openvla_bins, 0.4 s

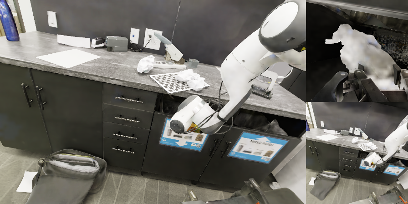R 257 16 929, 46 -26 85, -89 -16 43, 45. Camera 347, 17 -83 -53

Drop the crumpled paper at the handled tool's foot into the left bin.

128 126 132 129 128 129 245
